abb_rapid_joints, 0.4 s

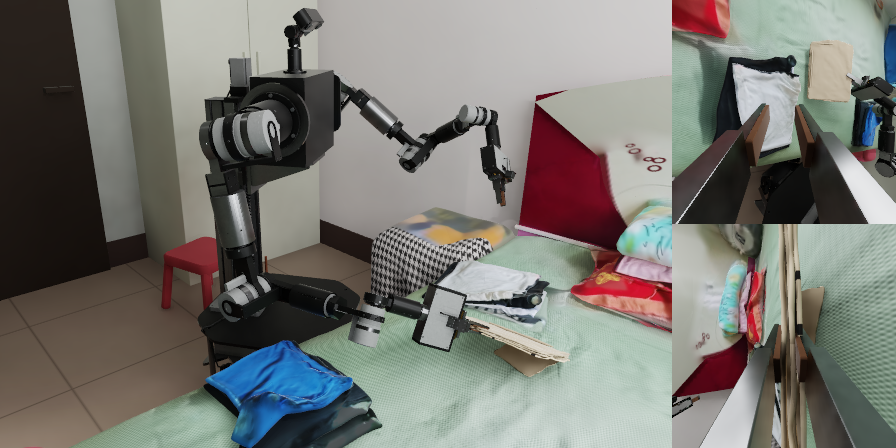R joints 102 -86 -67 -82 57 54 8, 670 -417 112, 84 38 -38, -22 -40 -89, 9. L joints -141 -91 136 -80 -51 80 -31, 715 80 292, 17 -59 -79, -43 -76 48, 22. Torso joints 406. Base. Camera 596 -1600 798, -23 91 -34, 97 24 0
T_ROB_R: MoveAbsJ [102.1,-86.1,-66.7,-82.1,57.0,54.1,7.7], vmax, fine, tool0;
T_ROB_R: g_MoveTo 8.5;
T_ROB_L: MoveAbsJ [-140.8,-91.4,136.1,-79.8,-50.7,79.6,-31.5], vmax, fine, tool0;
T_ROB_L: g_MoveTo 22.0;
Set_torso [405.9];
Set_base [0.0,0.0,0.0];

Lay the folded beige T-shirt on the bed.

T_ROB_R: MoveAbsJ [101.7,-86.4,-66.8,-80.3,58.0,52.5,5.6], vmax, fine, tool0;
T_ROB_R: g_MoveTo 47.7;
T_ROB_L: g_MoveTo 21.8;
